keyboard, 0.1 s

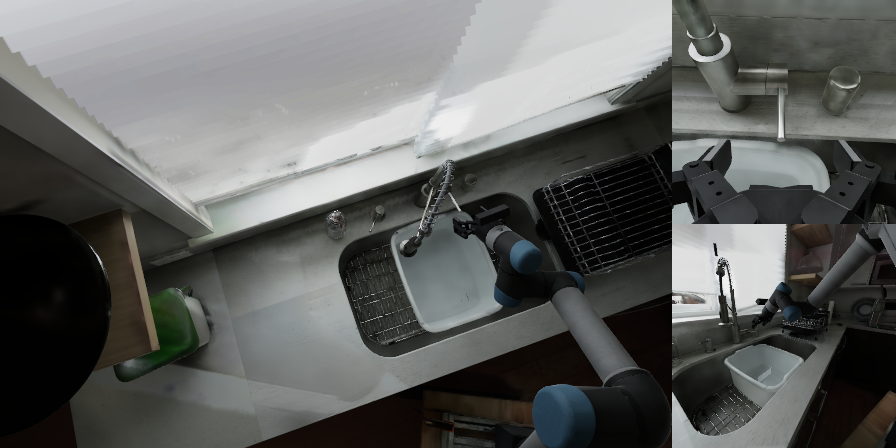R 417 1236 326, -24 76 60, 93 0 36, 85. Camera 1353, 0 97 23, 100 0 0

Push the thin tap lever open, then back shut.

> f1
